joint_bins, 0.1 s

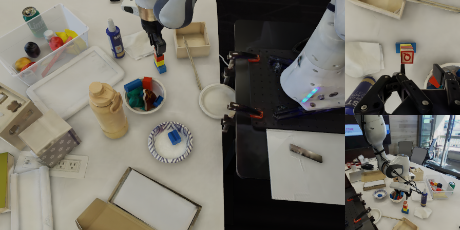R joints -24 31 4 -134 -13 164 -36, 470 -148 144, -2 -1 -100, -47 88 0, 54. Camera 364 511 921, 3 -46 -89, -100 -8 0

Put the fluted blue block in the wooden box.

135 127 131 123 129 130 136 156
